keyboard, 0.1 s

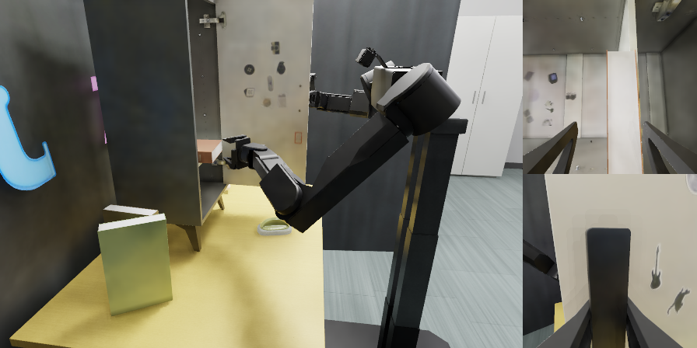R 156 174 1377, -56 -16 -81, -82 0 57, 29. L -127 328 1164, -75 0 67, -1 100 -1, 65. Camera 698, 0 34 94, 100 0 0

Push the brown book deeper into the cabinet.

R> w1 x6 L> a3 r5 w6
